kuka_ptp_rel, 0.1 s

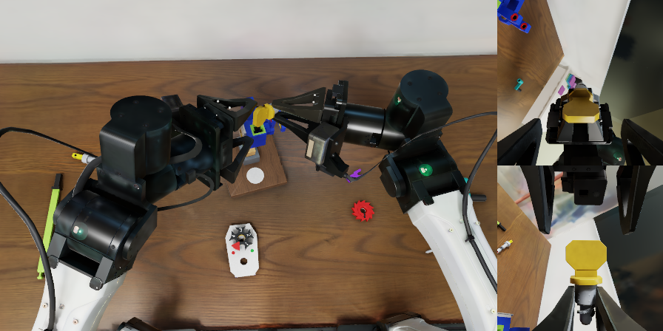R joints 14 81 79 -3 -61 -67, 336 -12 440, 25 97 -5, 47 -7 88, 16. L joints -26 75 98 -48 22 -98, 304 37 461, 62 -69 -37, 46 -7 89, 59. Camera 50 42 932, 38 -1 -93, -3 -100 0

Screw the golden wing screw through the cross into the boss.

R: GRIP(0.0)
L: PTP_REL {A1 -0.18, A2 0.30, A3 -0.04, A4 0.36, A5 -0.15, A6 -0.08}
L: GRIP(59.9)
